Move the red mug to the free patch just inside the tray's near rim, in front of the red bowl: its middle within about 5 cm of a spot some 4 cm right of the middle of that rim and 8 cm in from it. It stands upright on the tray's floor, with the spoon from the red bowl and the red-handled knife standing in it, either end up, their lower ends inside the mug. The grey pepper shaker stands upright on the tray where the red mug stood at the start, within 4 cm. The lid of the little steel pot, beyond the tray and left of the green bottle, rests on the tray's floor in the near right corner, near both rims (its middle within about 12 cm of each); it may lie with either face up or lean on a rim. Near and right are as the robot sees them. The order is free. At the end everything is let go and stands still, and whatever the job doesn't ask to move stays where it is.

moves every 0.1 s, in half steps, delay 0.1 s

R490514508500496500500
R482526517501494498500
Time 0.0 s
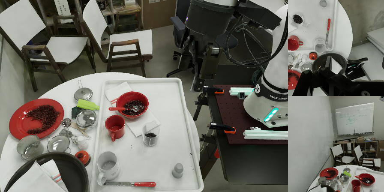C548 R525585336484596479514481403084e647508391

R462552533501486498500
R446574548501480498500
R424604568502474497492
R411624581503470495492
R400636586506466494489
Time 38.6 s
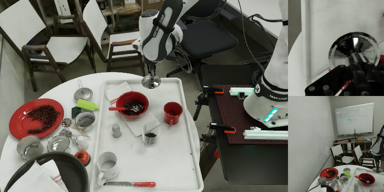C548 R513686447504600500512500401003e564529407

R598536577501502510498
R571568567501502510498
R528600549502502508498
R499628539504502509498
R477636533505502508498
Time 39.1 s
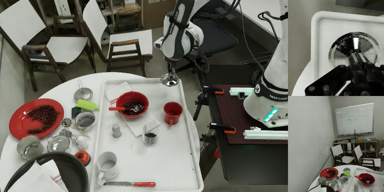C548 R535694456503600499513498401003e568530419

R463636531503504507498
R458616537503504507498
R456596543505506508498
R458574544505506508498
R460560544504506509498
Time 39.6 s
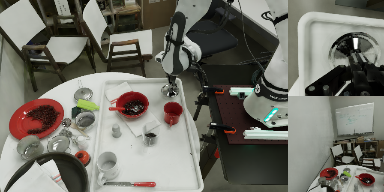C548 R536712455504600499514498401003e561545427

R461542542504506509498
R463530540504506509498
R465522540503504507498
R466518538503504507498
R467518536503504507498
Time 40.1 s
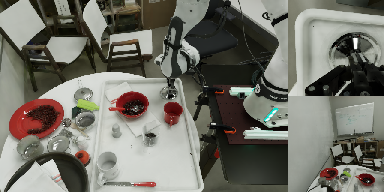C548 R535716456503600499514499401003e559549430

R472516532503504507498
R477514525501504506498
R483508515
R490502508
R494500501
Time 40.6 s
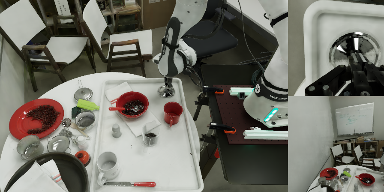C548 R532719460500600499511499401003e559552432

hold
R500498496
R502498497
R502498497
R502498497
R502498497501500498523
R502498497501500498523
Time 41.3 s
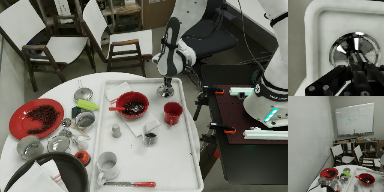C548 R531719460499600500511500401003e559553432

R504498498501500498521
R503498499501500498512
R505496503
R505496503
R505496503
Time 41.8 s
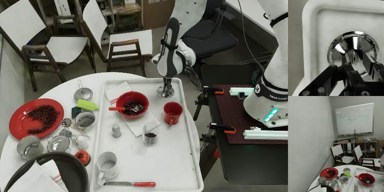C548 R531719460500600500512500401025e559553432

R503496502
R503496499
hold
R501498498
hold
R499464497
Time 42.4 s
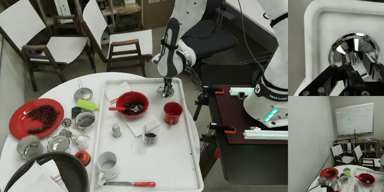C548 R531719460500600500512500401025e559552431

R499432497
R486380489
R475340477
R443330447499496494500
R419336422499492490500
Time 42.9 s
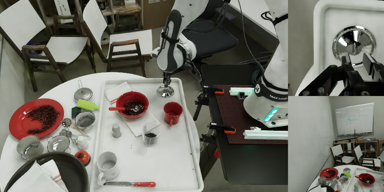C548 R528706461500600502511502401025e560543425

R393384396500486481504
R375434383503482476500
R366476386507480471507
R358502403508480469500
R351516417510478469506
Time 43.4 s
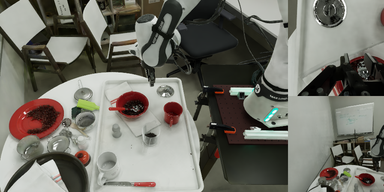C548 R507687439509600503520501402031e560532401

R346524428512478467500
R345530434513478468505
R344532436513478468500
R356532444512480470500
R365532447513482473500
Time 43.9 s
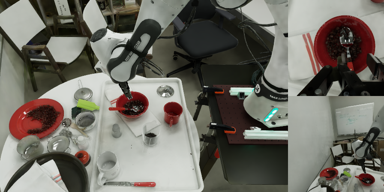C548 R481686419526596509533500406038e550544388

R385532460511486476500
R401532470510488480500
R423530484508490484500
R439526492506492487500
R458522502505496492500
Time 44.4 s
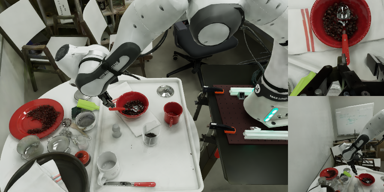C548 R464688408536592516541500409038e542563383

R473518509503498495500
R485514512
R493510515
R496508517
R498508515
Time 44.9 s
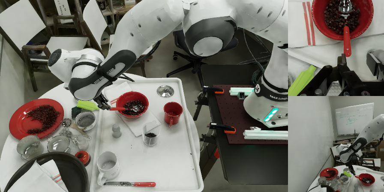C548 R460690407537591518543500410038e540570384

R495508511
R495506504
R496504500
hold
R499498497
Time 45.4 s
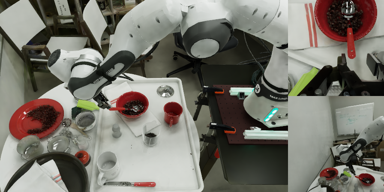C548 R459691409538591518542500409038e539573385

R501496498
R503496499
R504498500
R504498500
R504498500
R504498500
R504498500
R504498500
R504498500
R504498500
R503498499
R503496499
R503496499
R501496498
R500496500
hold
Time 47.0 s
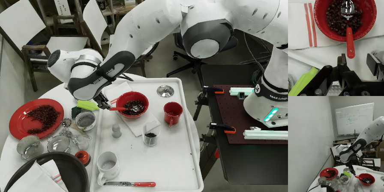C548 R459691409538591518542500409038e539573385

hold
hold
hold
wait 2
R507522507
R516544512
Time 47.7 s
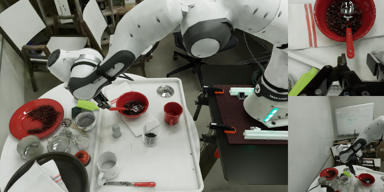C548 R460691409538591518542500409038e539573385

R521560516
R523570517
R518568516
R513564513
R507552512
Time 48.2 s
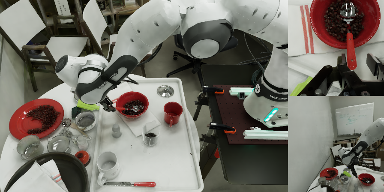C548 R465699411539590518542500409038e539573385

R501544510
R495532508
R491524506
R488518507
R487516506
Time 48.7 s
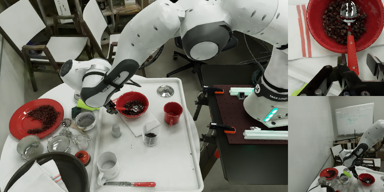C548 R467703412539590518542500409038e539575385

R487516506
R488516504
R490516505
R491514504
R491510499
R490506496
R493502496
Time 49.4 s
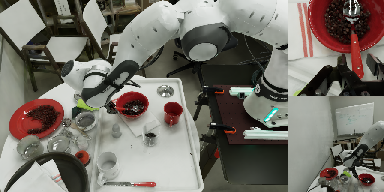C548 R466705413538591519542501409038e539576386

R496500495
hold
hold
R504496500
R504496500
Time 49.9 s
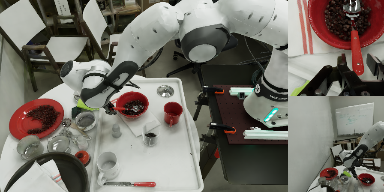C548 R465705412537591518542501409038e539577386

R504496500
R506496499
R506496499
R506496499
R504496500
R503496499
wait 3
R500498500500500500462
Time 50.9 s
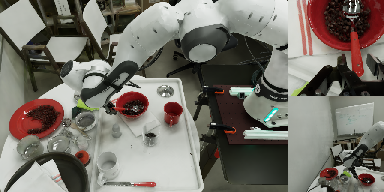C548 R465705412538591518542500409038e539577386

R500498500500500500462
R500498500500500500464
R500498500500500500474
R500498500500500500482
R500498500500500500483
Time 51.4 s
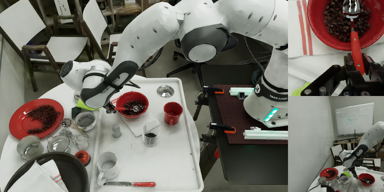C548 R465705412538591518542500409018e539576386

R500498500500500500483
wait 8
R501474506498504503490
R502450511497508508490
R506406520495516516490
R511372528492522523490
R522346536490532531490
R538332536489542536490
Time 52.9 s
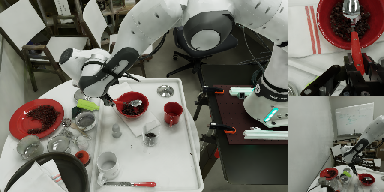C548 R463693416533593515538502408018e541566388

R570356535491556537490
R596386532494566536490
R617422529497574534490
R625444527500578533490
R626456526503580533490
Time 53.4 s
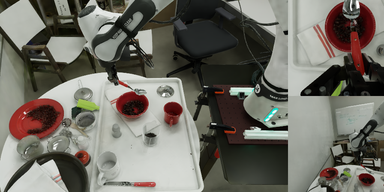C548 R472670425517599504506503400018e554537392

R623456526503582533490
R625458520507582530490
R626458514507582530490
R630466504511584528490
R633474497512584526490
